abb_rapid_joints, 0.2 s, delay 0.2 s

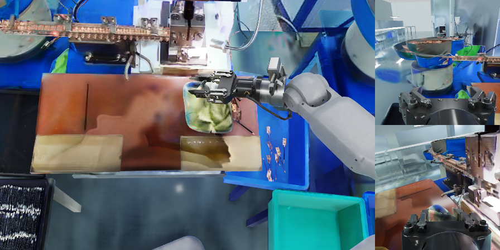R joints -26 11 -24 86 72 -1 -46, 541 -289 88, 55 77 -34, 77 -62 -15, 44. L joints 76 -45 -49 -122 -49 34 8, 534 307 158, 92 -29 -26, -31 -95 -1, 88. Camera 146 -63 866, 34 -20 -92, -37 -93 7
T_ROB_R: MoveAbsJ [-26.1,11.3,-23.7,86.0,72.5,-0.5,-45.7], vmax, fine, tool0;
T_ROB_R: g_MoveTo 44.3;
T_ROB_L: MoveAbsJ [75.6,-45.0,-48.5,-121.8,-49.0,33.8,7.9], vmax, fine, tool0;
T_ROB_L: g_MoveTo 87.8;

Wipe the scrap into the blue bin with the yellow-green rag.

T_ROB_R: MoveAbsJ [-28.1,8.0,-24.2,81.2,74.6,3.4,-52.4], vmax, fine, tool0;
T_ROB_R: g_MoveTo 37.5;
